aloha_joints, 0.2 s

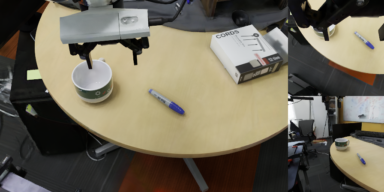R joints -2 -17 -13 -143 -10 126 -36, 415 -122 323, -1 -7 -100, 46 -89 5, 87. Camera 31 -356 814, 55 24 -80, 40 -92 0
[-0.027, -0.302, -0.220, -2.503, -0.174, 2.197, -0.630, 0.99]

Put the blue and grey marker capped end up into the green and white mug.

[0.002, -0.160, -0.312, -2.465, -0.050, 2.334, -0.907, 0.99]
